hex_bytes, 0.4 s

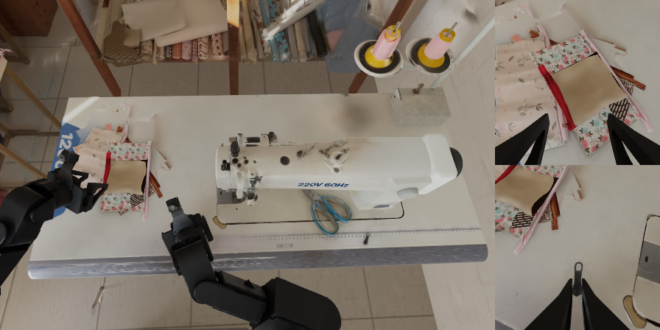R -138 765 181, -29 71 64, 91 0 41, 9. L -365 738 268, 34 75 57, 88 -5 -47, 61. Base. Camera 827, 3 92 40, 100 -3 0

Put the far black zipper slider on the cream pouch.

9C66509A48D3811728FFF69397062D58C898A9260D800800800
